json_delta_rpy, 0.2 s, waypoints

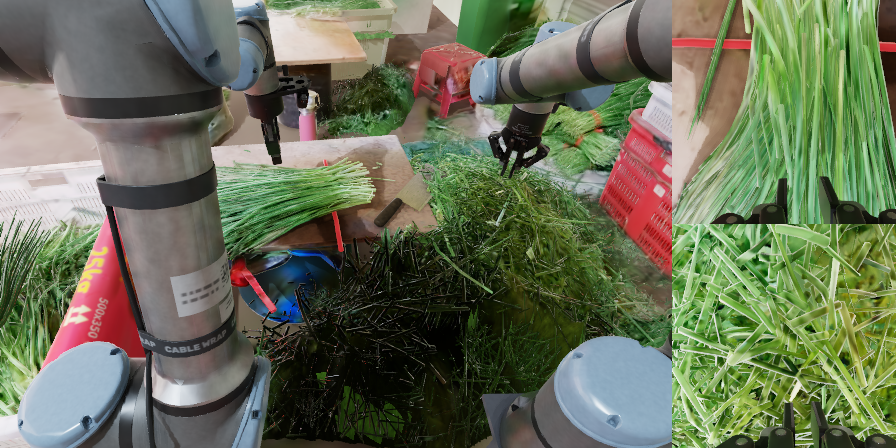R 570 -400 96, -1 0 -100, -57 -82 0, 15. L 583 148 133, 1 -7 -100, -99 -15 0, 25. Camera -188 23 658, 72 -1 -69, -1 -100 0

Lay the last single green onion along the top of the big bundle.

{"right": {"position": {"x": -0.1, "y": 0.0, "z": 0.0}}, "left": {"position": {"x": 29.8, "y": -44.8, "z": -4.3}, "rotation": {"roll": 1.0, "pitch": 0.3, "yaw": -4.6}}}
